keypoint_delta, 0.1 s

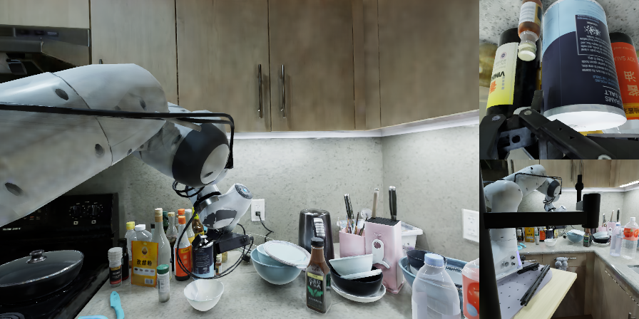R -143 351 921, -45 73 51, -76 -1 -65, 88. Camera 477, 0 0 100, 100 2 0

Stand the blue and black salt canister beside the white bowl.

R490513520506501499504504501
